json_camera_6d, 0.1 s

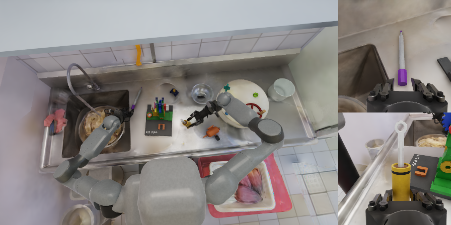R 125 84 1196, -71 55 45, -39 -83 39, 38. L -293 -30 1338, 22 -38 90, 95 29 -11, 40. Camera 1285, -2 -34 -94
{"right": {"position": [0.125, 0.084, 1.196], "rotation": [-0.586, -0.105, -0.803, -0.392, -0.831, 0.395], "gripper": 0.038}, "left": {"position": [-0.293, -0.030, 1.338], "rotation": [0.222, -0.880, -0.420, 0.951, 0.291, -0.108], "gripper": 0.040}}

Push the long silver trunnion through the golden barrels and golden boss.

{"right": {"position": [0.125, 0.084, 1.196], "rotation": [-0.585, -0.105, -0.804, -0.391, -0.832, 0.394], "gripper": 0.000}, "left": {"position": [-0.293, -0.031, 1.338], "rotation": [0.220, -0.880, -0.421, 0.951, 0.289, -0.107], "gripper": 0.040}}
